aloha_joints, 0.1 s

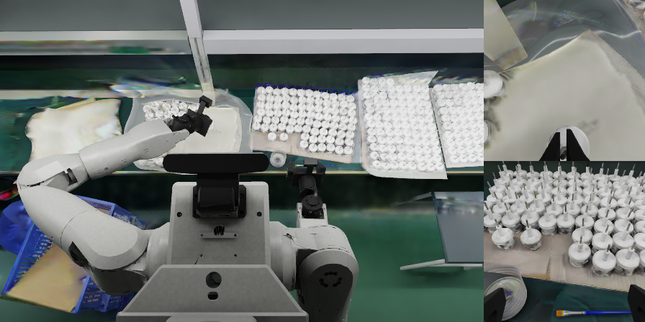R joints 43 -5 -6 133 -7 -25 1, 365 -270 125, 91 -1 -42, -1 -100 0, 89. L joints 52 55 -82 -112 83 31 -30, 553 99 114, 54 -35 -77, -55 -84 0, 4. Camera -31 -48 1257, 34 1 -94, -1 -100 -1
[0.904, 0.952, -1.434, -1.949, 1.456, 0.550, -0.531, 0.05, 0.750, -0.079, -0.112, 2.323, -0.118, -0.436, 0.024, 0.99]

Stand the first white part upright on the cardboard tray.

[0.887, 0.955, -1.418, -1.945, 1.447, 0.563, -0.521, 0.00, 0.750, -0.079, -0.112, 2.323, -0.118, -0.436, 0.024, 0.99]
